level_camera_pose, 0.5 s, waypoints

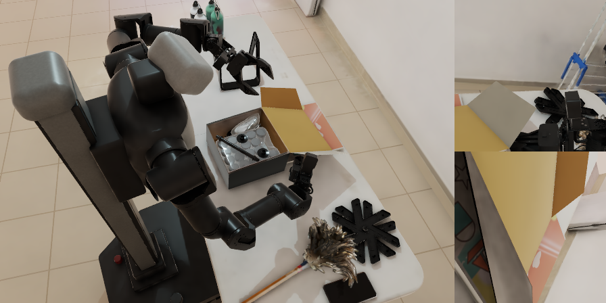R 318 1176 818, 20 42 88, 95 12 -27, 0. L 147 869 928, 76 50 -41, -60 78 -17, 80. Camera 1242, 0 81 59, 100 0 0
R579794455520542588595512473000 L537717482576550459440578483080

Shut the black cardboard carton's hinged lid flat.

R580794460520542589596512473000 L538714484581542459447582479080
